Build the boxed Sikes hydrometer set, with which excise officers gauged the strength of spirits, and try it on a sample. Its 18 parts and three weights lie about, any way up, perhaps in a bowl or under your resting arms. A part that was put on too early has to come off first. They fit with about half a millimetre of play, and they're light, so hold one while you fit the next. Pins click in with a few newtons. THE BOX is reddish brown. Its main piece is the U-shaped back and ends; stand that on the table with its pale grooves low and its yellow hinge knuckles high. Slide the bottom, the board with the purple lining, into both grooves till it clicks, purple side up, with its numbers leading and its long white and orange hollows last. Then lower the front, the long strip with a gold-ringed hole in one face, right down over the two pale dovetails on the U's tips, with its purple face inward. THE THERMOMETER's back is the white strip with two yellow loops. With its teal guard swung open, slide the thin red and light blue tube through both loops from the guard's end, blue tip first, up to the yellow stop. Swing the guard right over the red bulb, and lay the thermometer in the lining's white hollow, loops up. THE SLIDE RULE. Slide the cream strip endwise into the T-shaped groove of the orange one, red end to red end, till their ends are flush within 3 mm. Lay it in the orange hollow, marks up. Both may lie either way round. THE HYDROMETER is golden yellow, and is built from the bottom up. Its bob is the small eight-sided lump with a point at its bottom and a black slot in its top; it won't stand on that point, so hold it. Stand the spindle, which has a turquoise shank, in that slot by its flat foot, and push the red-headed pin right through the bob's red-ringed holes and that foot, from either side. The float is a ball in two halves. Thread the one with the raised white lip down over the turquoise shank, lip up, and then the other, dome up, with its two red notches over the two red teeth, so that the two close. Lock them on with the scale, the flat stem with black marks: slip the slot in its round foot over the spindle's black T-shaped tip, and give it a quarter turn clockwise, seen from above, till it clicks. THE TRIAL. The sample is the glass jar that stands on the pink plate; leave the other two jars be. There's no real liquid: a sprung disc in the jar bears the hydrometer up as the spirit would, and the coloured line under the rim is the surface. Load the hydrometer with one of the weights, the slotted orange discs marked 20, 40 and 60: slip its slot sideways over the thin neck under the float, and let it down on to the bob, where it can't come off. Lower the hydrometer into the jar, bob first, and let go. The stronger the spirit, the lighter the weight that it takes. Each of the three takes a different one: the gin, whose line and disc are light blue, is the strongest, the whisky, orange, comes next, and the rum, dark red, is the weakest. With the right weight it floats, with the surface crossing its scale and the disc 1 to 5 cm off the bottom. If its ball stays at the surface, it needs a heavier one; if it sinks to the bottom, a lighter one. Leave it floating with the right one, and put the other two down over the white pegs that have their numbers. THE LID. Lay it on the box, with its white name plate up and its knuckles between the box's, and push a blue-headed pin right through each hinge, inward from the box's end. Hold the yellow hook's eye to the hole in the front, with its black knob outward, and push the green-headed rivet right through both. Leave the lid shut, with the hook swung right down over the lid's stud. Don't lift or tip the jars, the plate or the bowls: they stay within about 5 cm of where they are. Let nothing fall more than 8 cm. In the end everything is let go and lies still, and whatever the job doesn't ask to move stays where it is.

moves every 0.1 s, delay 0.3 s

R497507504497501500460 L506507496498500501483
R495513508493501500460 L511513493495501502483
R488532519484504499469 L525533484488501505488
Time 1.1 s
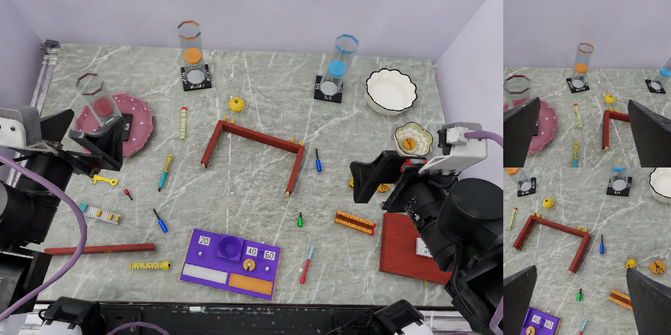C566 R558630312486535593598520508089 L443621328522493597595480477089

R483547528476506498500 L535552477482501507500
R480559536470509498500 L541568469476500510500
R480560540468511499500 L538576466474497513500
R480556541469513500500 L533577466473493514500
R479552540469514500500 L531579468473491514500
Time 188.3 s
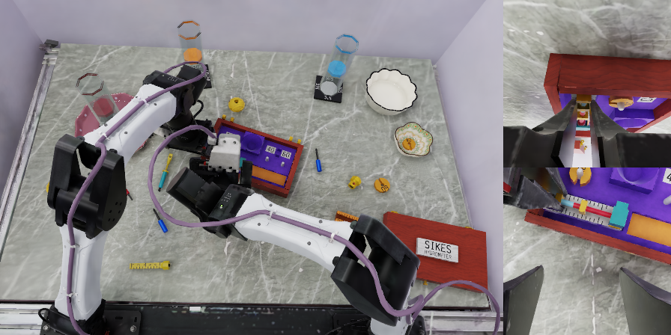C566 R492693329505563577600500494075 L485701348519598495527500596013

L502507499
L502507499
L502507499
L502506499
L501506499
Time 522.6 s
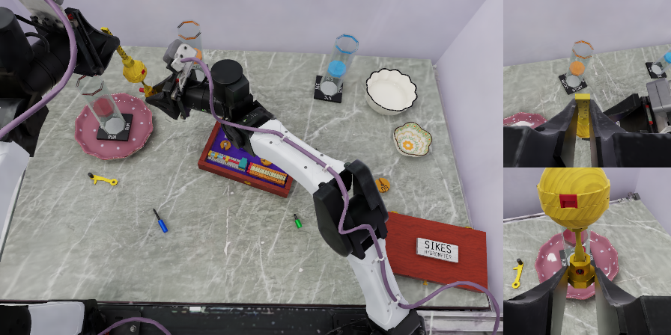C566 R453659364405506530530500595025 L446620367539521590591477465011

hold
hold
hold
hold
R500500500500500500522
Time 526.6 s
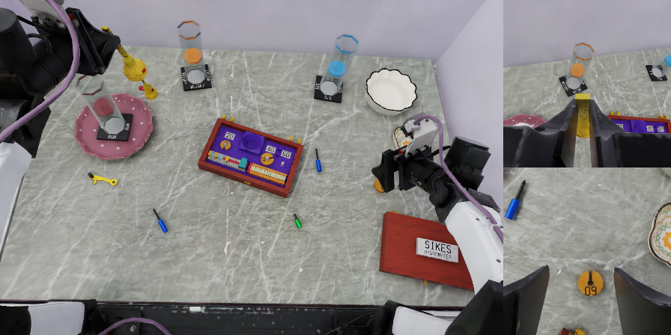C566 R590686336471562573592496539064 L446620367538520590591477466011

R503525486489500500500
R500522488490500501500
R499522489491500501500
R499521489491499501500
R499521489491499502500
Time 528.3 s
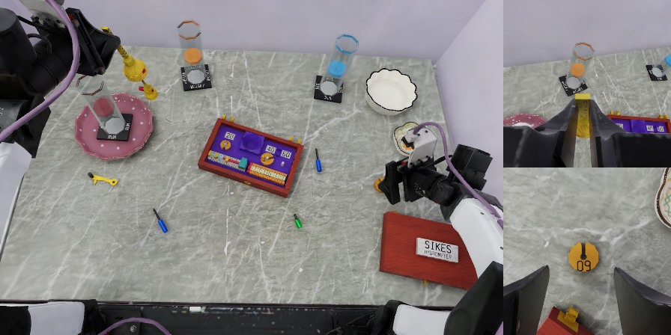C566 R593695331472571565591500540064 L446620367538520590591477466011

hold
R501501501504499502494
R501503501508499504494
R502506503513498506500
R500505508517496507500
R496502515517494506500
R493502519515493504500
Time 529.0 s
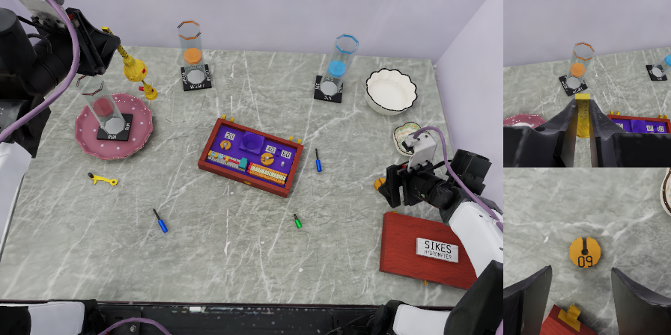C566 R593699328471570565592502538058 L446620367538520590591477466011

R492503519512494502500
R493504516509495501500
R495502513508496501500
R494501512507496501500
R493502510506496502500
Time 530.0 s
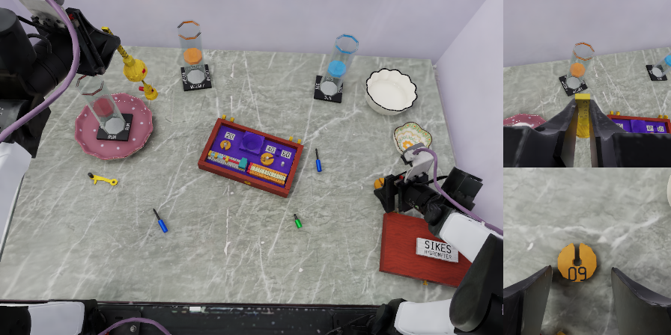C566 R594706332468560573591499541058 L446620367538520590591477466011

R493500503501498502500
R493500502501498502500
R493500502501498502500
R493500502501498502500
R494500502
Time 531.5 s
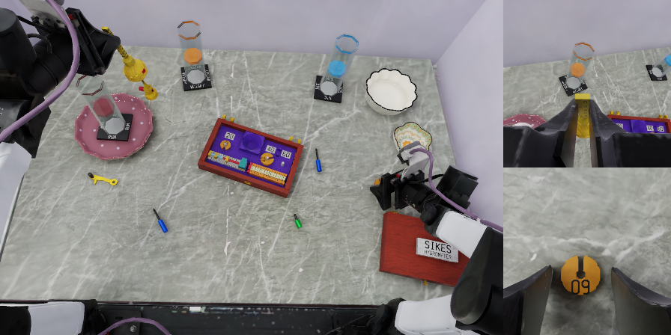C566 R592706334465557574590499543048 L446620367538520590591477466011

R501500500500500500486
R501500500500500500486
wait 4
R501492500 L507503497499500498490
R501484500 L514505493499499495490
R498465499497501501490 L533513484497498489490
R496447499496502502490 L547521475496495484490
R492437501487509509490 L559528469494492478490
R486439499477515515490 L562528469493489475490
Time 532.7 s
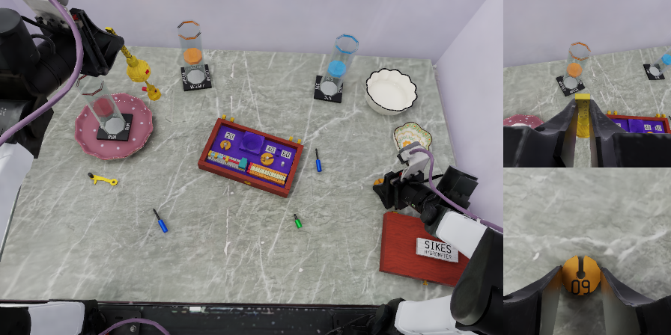C566 R591706332464559572590502543038 L450621365541519589590475464011

R479456490463522523490 L560527472494486472490
R475470480454527528490 L557526475494484471490
R474478474448530530490 L555526476494482470490
R473480472445531531490 L555524477494482469490
R471476473445531531490 L555522477494481469490
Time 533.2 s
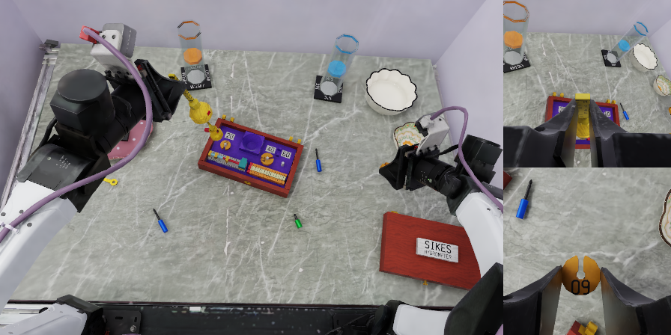C566 R586683336461565565592525530038 L480633348546520587582453468011

R470471474446531531490 L556524478494481468490
R468468474447530531490 L553527482494481470490
R466464474448530532490 L548531484493481472490
R464461475449529533490 L532525491495482476490
R462458477449529533490 L520517496496483479490
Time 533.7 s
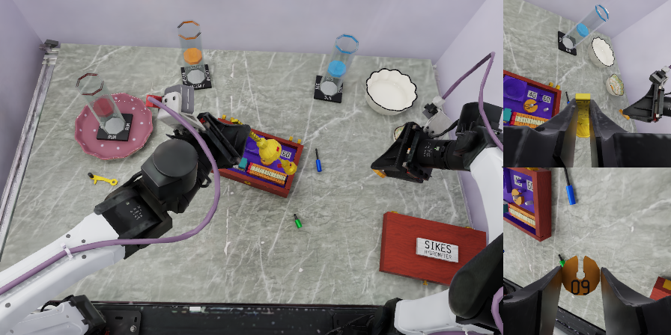C566 R578676331450579536575560473038 L508641331544515588567429479012

R462455478448529534490 L506509502498485484490
R462453480448529534490 L499505504499488487490
R462452481448529535490 L496504505499491491490
R463451484449529535490 L495504505499492493490
R465458486453526532490 L495506505499494495490
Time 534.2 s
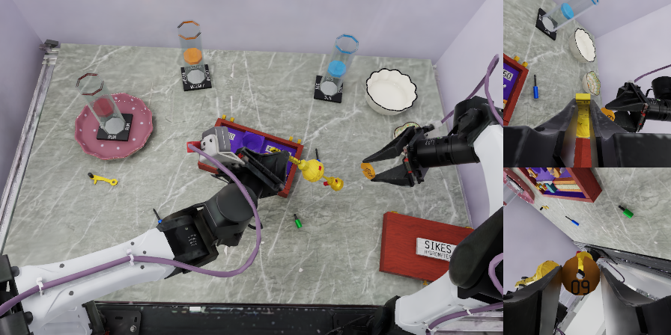C566 R568667325429569515533551421038 L521647326537513592555417489012

R467465486457523529490 L496508504499495496490
R471477490469517521490 L496508504499495497490
R475487494480512515490 L496509504499495498490
R482493498490507509490 L496510503498496499490
R488497502495504506490 L497509502
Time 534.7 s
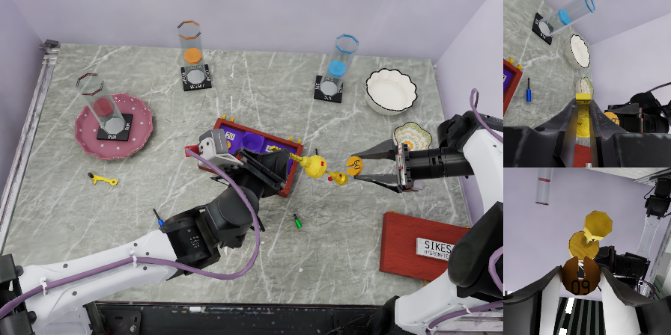C566 R557659322412547509495510401038 L520646326535511593551414491012

R493494502498503504490 L498506500
R495491500499502504490 L498506500
R495491498499502503490 L499505499
R495490497499501503490 L499504499
R495490497499501503490 L500502500
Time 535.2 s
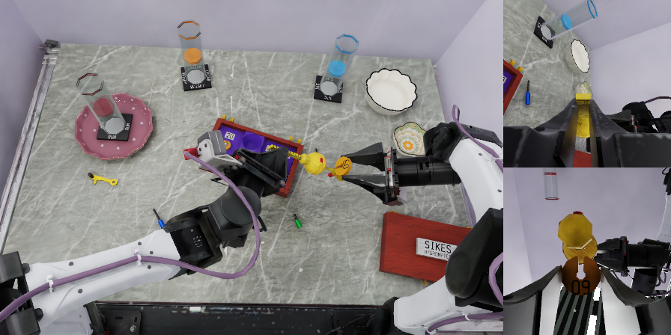C566 R553660322410542510490502401038 L520647327532511594549413494012

R496489496499501503490
R496489496
R498492496
R498495497
R499499498
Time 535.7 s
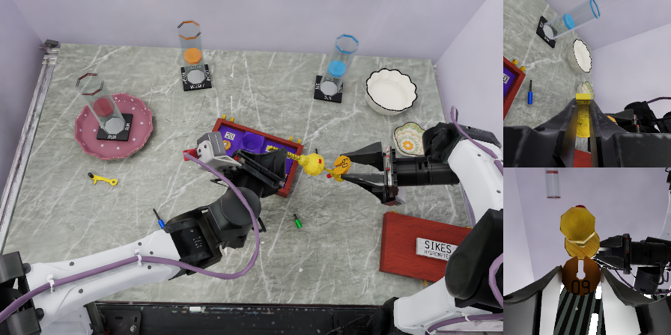C566 R552659322410541511489502401038 L519648327532512594550414494012

hold
hold
hold
hold
hold
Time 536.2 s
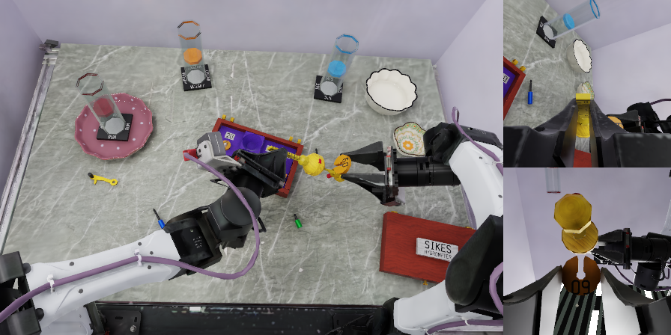C566 R551657322409540511488502401038 L519648327532512594550414494012

hold
R499505502501498501490
R497508504502496501490
R497508504502496501490
R497509505502495501490
R497507506504496501490
R497506507505496502490
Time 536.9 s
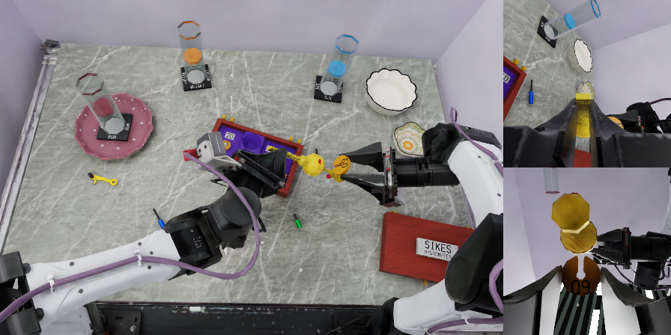C566 R551659322408539509490500400038 L519648327532512594550414494012

R498503507505497501490
R498503507506498501490
R498503507506499500490
R499502507506499500490
R500503507505499500490
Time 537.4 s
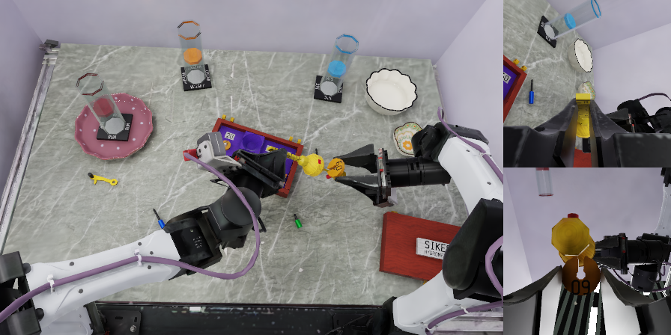C566 R549662322408538505493499400038 L519648327532512594550414494012

R501503506505500500490
R501502506505500500490
R501503506504500500490
R501503506504500500490
R501502505503500500490
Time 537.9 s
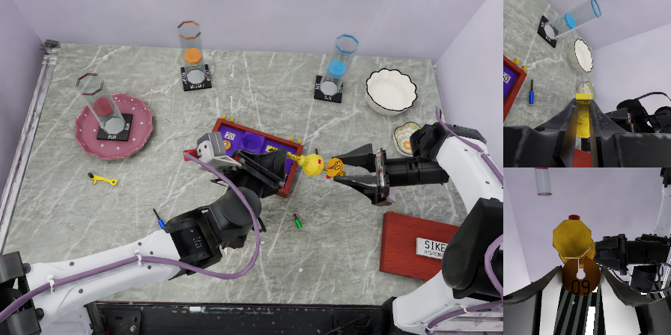C566 R549662322407537506494500400038 L519648327532512594550414494012

R501502504
R501500503
R501499502
hold
R500498501
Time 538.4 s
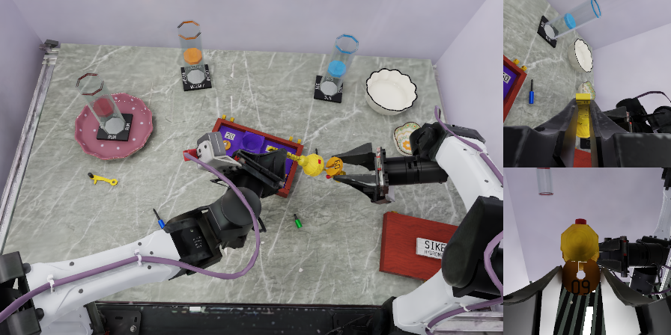C566 R549663323407537507494502400038 L519648327532512594550414494012

R500498501
R500498501
hold
hold
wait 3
R500501499
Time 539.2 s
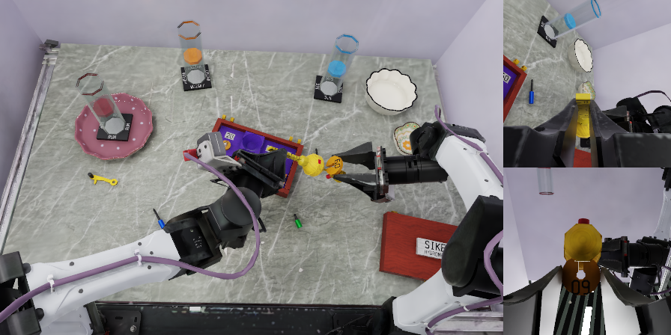C566 R549663323407537507494503400038 L519648327532512594550414494012

R499502499499499500490
R499502499
R499502499
R499502499
R499502498
R499502498
R499501499
R500501499
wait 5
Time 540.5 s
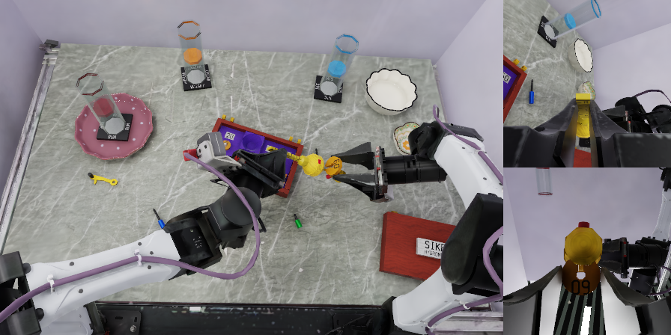C566 R549663323407537506495503400038 L519648327532512594550414494012

hold
R499502500
R498504500499499500490
R497506500498499500490
R496508500497499500490
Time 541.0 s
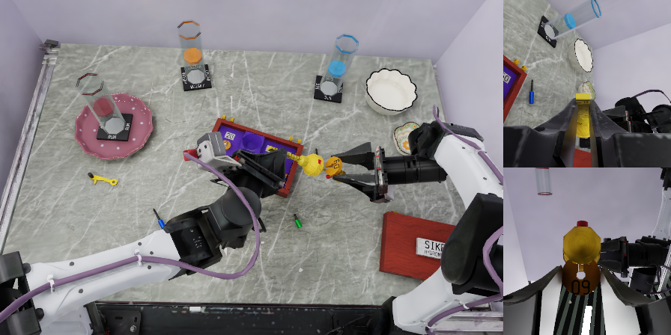C566 R549663323407537506495502400038 L519648327532512594550414494012

R496508500497498500490
R496507500497498500490
R498506500
R498503500
R499501499
hold
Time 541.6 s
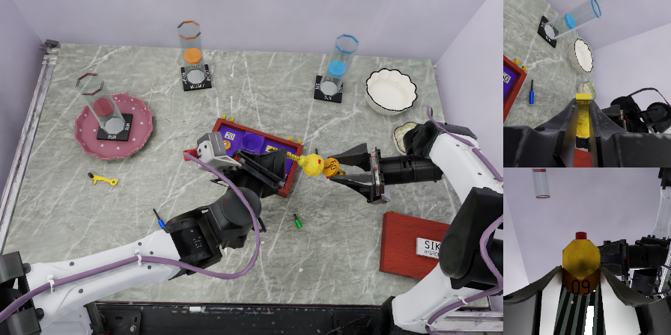C566 R547665323407536502497498400038 L519648327532512594550414494011

hold
R498503499
R497504500499499500490
R496507500498499500490
R496509501497498500490
R496509501497498500490
R496509501
R497505501
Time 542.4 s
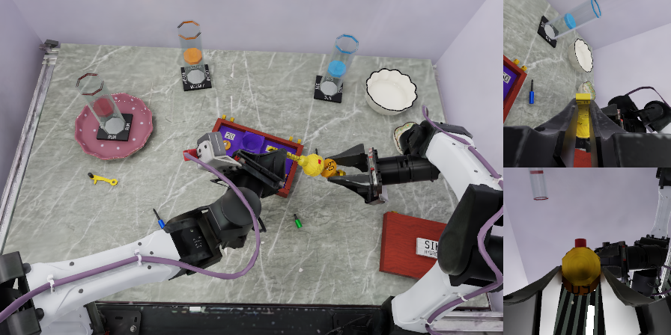C566 R546666323407536500498497400038 L519648327532512594550414494011

R499503500
R500503501
R500503501
R500503501
R500503501
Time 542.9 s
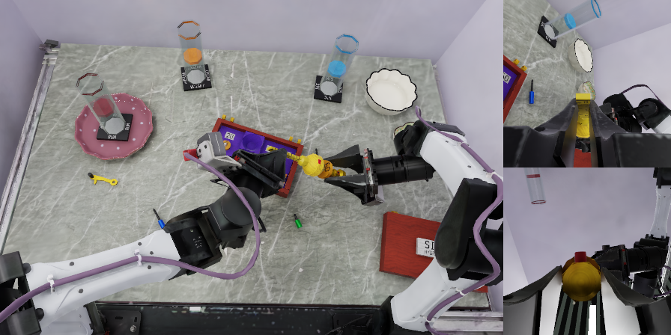C566 R545668323407536498500495400038 L519648327532512594550414494011

R500503501
R500502501
R500502500
hold
hold
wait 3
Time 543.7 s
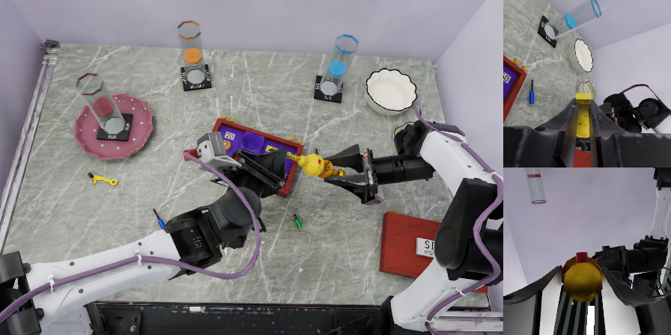C566 R545668324407536499500496400038 L519648327532512594551414494011

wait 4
R503502499498501500490
R506503500498502500490
R508504500497503500490
R509505500497504500490
R510505499496504500490
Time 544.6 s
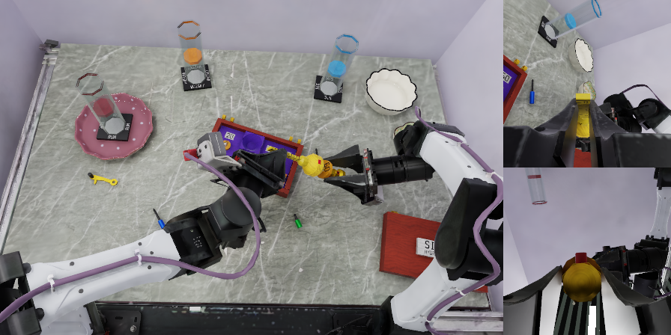C566 R545669323407536499499495400038 L519648327532512594551414494011

R511505499496504500490
R510504500497504500490 L500498500
R510504500497503500490 L500498500
R507503500498502500490 L500498500
R506502500 L500498500
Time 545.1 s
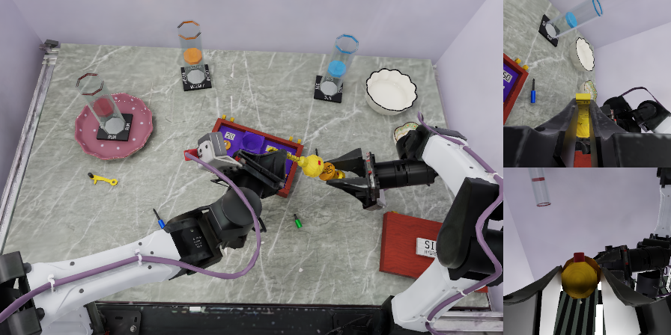C566 R548670323406535501496491401038 L519649327532513594551414494011

R504501499 L500498500
R504501499 L500498500
R504501499 L500498500
R504501499 L500498500
R503500499 L500498500
R502500499
hold
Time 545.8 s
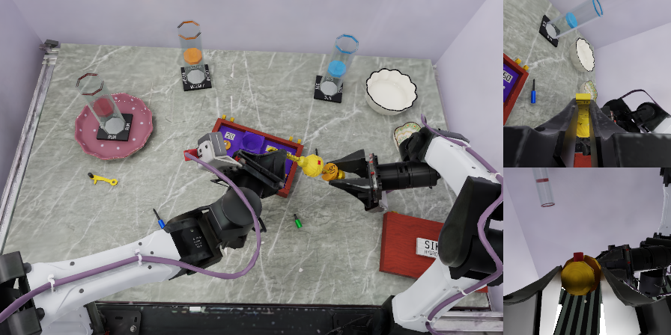C566 R549671323406535502494489401038 L519649327532513594551414494011

hold
hold
hold
hold
R500500499500500500516
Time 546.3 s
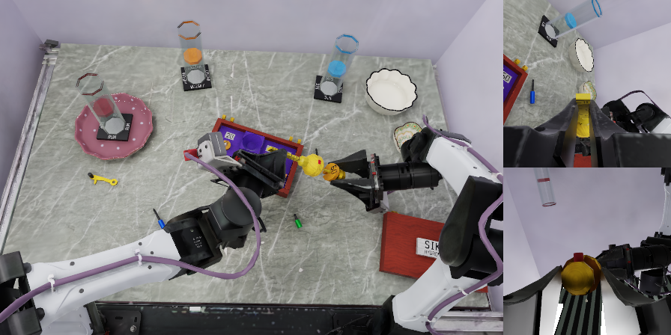C566 R549671323406535502494489401038 L519649327532512594551414494011

R500500500500500500516
R500500500500500500514
hold
hold
hold
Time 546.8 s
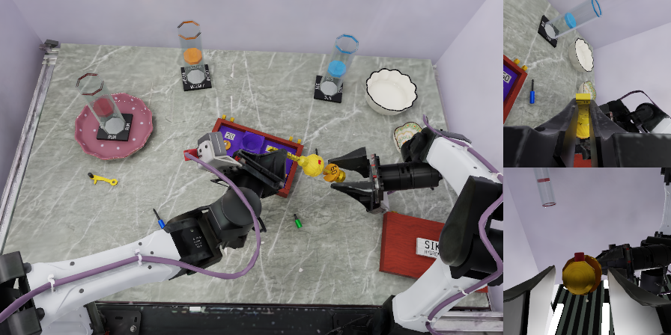C566 R549671323406535502494489401053 L519649327532512594551414494011

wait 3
R501492500
R501483500
R506473499506495495500
R510464500514491490500
R514473496527482481500
R515486488534475474500
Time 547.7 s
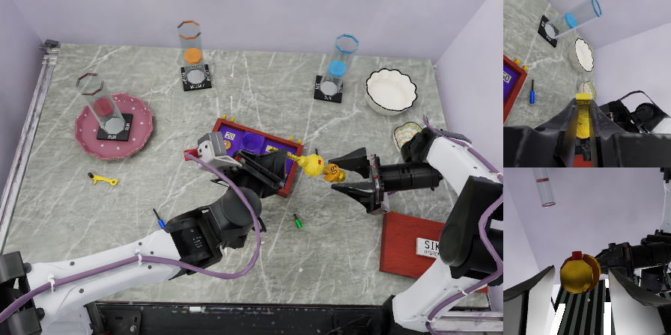C566 R550669322406535500495486401053 L519649327532512594551414494011

R518499482540470468500 L492497503500499501490
R521505482543468465500 L484494507500497504490
R523508485546466463518 L465486514498495509490
R524510489549465462518 L446479521497492515490
R525511495551464462513 L428473528495490521490
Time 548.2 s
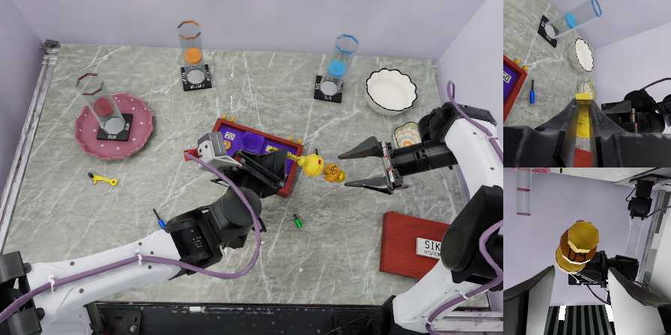C566 R556665321420560495520518404053 L519648327532512594551414494011

R528512500552465462500 L422468529495489525490
R529514501551465462500 L422471527493490528490
R529515504551465462500 L423479524490491531490
R530513509552465462500 L424486523488492533490
R530509514553465463500 L423488522487492533490
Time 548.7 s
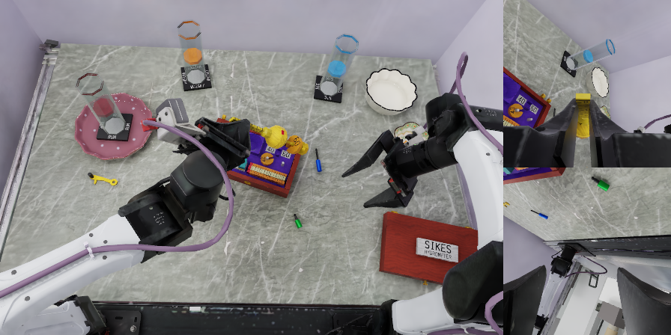C566 R562668312454588506568540438070 L495635340515516598563422503011

R529505519552467464500 L423487521487493533490
R527501523551469466500 L423485522487493532490
R522496527543475472500 L424485524486493532490
R518492529536481478500 L426489525485492532490
R513488531529487484500 L427491525484492532490
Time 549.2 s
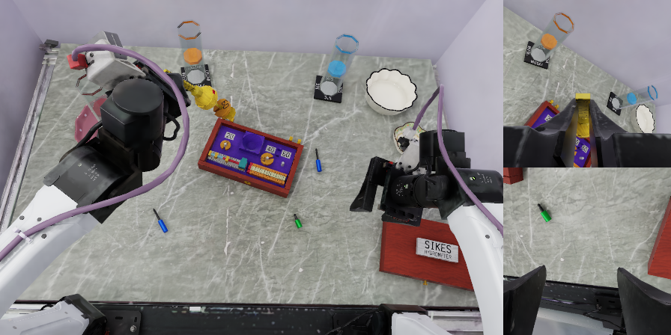C566 R569675305481591537597524491070 L466621352494523597581444518011

R509488528523491488500 L426491525484492531490
R505487525519494492500 L430490523484493529490
R503485523516496495500 L433489521485494528490
R501486522514498497500 L449494515486496523490
R500487520512499498500 L462499510487498519490
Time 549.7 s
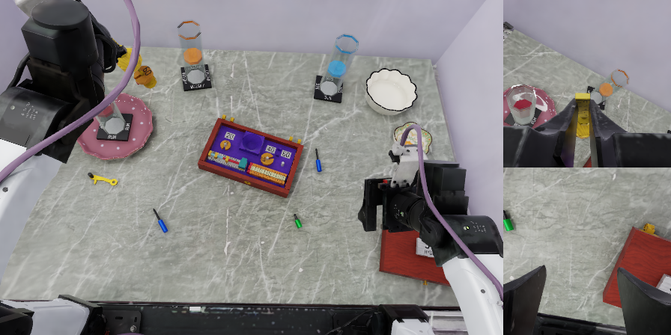C566 R574677306489583554599505513070 L437610366472525593589472535011

R500487519512500498500 L477504505489499514490
R500487519511500498500 L484507503490500511490
R500488517510500499500 L490508501492500508490
R500489515509500500500 L492508500493500506490
R500492512507500500500 L494508500493500505490
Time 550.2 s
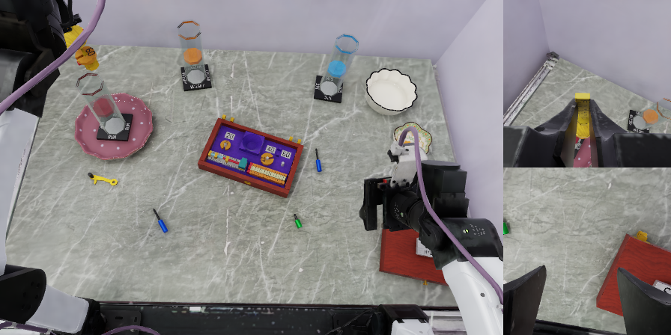C566 R574676308490581558599502515070 L423605371462524589591490541012

R500494508505500500500 L495508500494500504490
R500498504 L495508500494500504490
L495508499494500504490
L495508500495500503490
R500501498 L497506499496500502490
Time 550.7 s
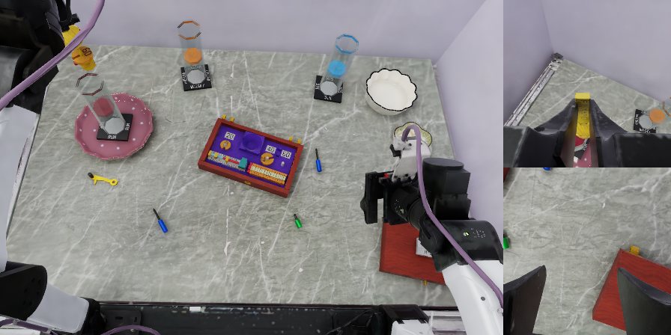C566 R574673312491576564599500515070 L422605372462525589591493541012

L498503499
hold
hold
hold
hold
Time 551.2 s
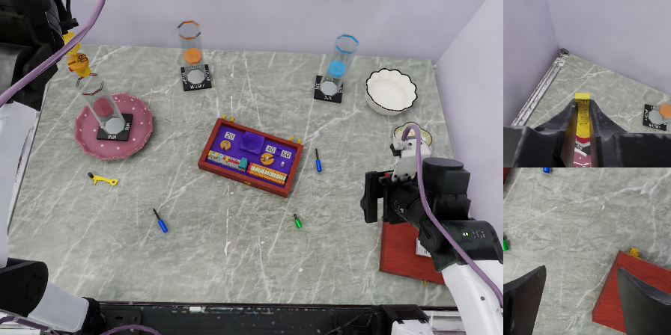C566 R574673312491576564599500515070 L421608371461528588591498541012

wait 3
L500501501
L500503501
L499505501
L498507501
L498513501500499500490
L498516500
L499519499
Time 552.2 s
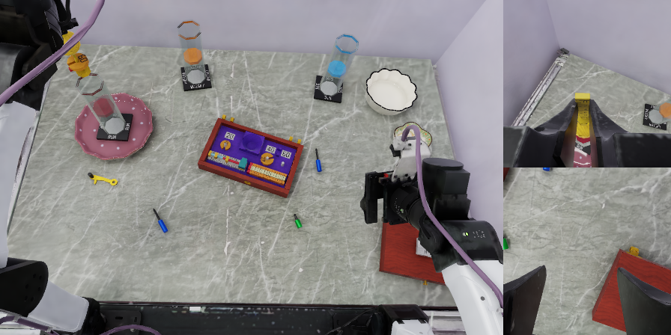C566 R574673311491577564599500515070 L421608372461528588591498541012

L499520497503500500490
L499518496505500500490
L499515496507500500490
L499513498507500500490
L500514499507500500490
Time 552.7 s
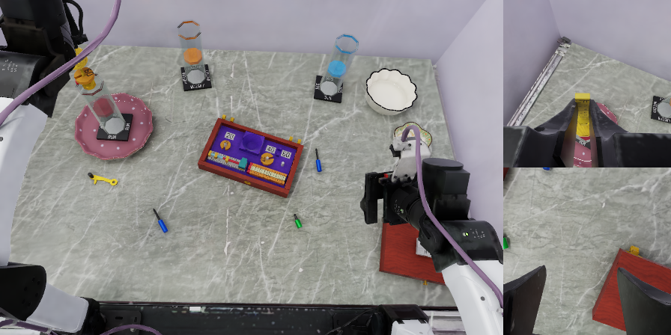C566 R574674311491577564599500515070 L421621372461533586591502541012

L500510499507500500490
L500506498506500500490
L499501498506500500490
L499497497506500500490
L499500496506500500490
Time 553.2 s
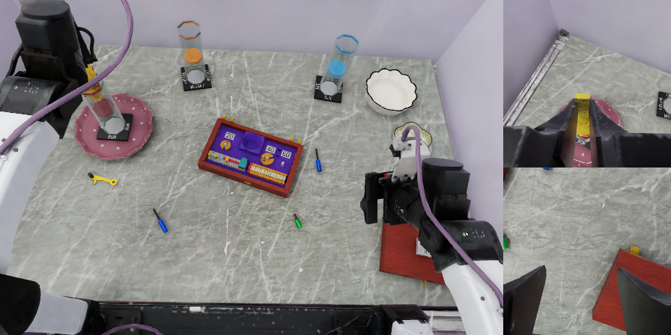C566 R574674311491577564599500515070 L421631372461533586591501541012

L499505496505499500490
L500509496504500500490
L500512497504500501490
L500512496504500500490
L500512496504499500490
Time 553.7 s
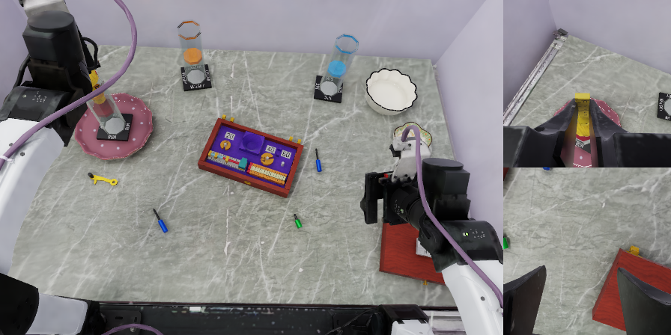C566 R574674311491577564599500515070 L421635373461531587591500541012

L500510497504499500490
L500511496504499500490
L500513496
L500516496
L500518496
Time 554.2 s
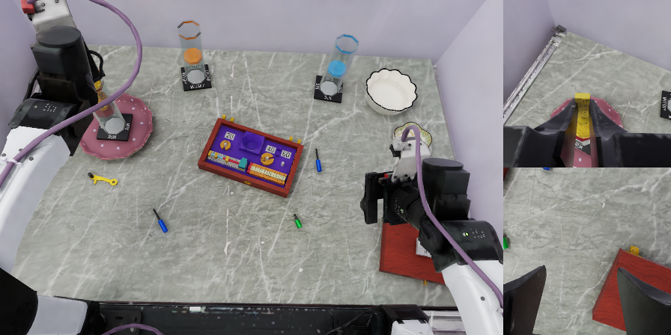C566 R574674311491577564599500515070 L421639373461528588591499541012

L500518496
L500519496
L500519496
L500520496
L500517496
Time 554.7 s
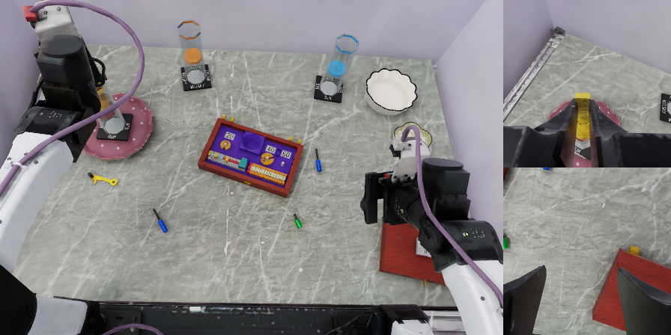C566 R574674311491577564599500515070 L421642373461527588591498541012

L500515496
L500513496
L500513496
L500513495
L500512495
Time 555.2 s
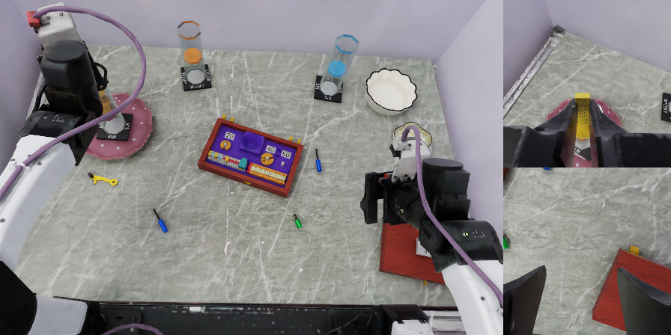C566 R574674311491577564599500515070 L421644373461527588591498541012

L500511496
L501506497
L500502497
L500500498
L499500498
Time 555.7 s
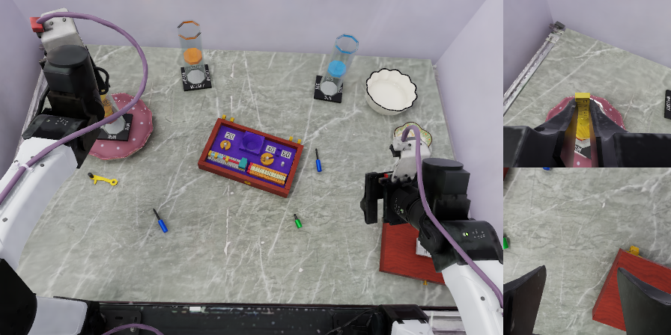C566 R574674311491577564599500515070 L420647372461528588591498541012

hold
L499500498
L499500498
L499500499
hold
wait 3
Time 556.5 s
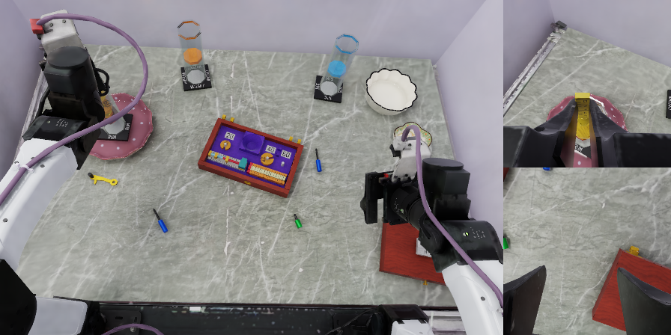C566 R574673311491577564599500515070 L420647372460527588591498542012

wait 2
R506502498498496498493 L500500500499501500526
R512505495496491495493 L500500500499501500526
R525510487490480489495 L500500500499501500524
R534518479485469485500 L502499500
R540524471479458481500 L507494495
